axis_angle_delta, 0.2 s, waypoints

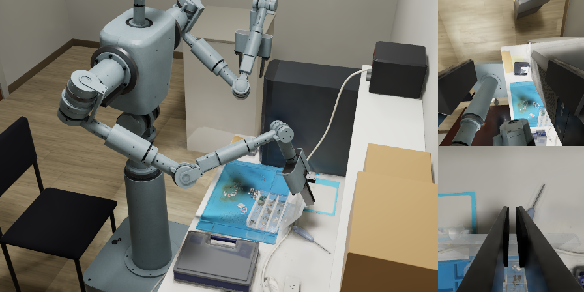R 656 -48 122, 44 0 -90, 1 -100 0, 7. L 267 484 313, -3 -2 -100, 100 -3 -3, 88. Camera 836 -1473 1315, -28 77 -56, 94 34 0

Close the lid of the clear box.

right position: -3.4 -0.1 1.5; rotation: -0.03 1.00 -0.06 1.9; gripper: 0.7
left position: 0.0 0.0 0.0; gripper: 8.8
